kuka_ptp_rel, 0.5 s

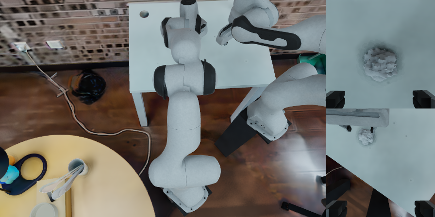R joints -1 -38 0 -158 0 119 44, 326 -281 307, -3 0 -100, 1 -100 0, 78. L joints -35 47 -9 -82 -1 119 6, 497 -204 107, -22 1 -98, -4 -100 0, 77. Camera -44 406 1293, 28 -22 -94, -61 -79 0

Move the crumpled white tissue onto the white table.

END
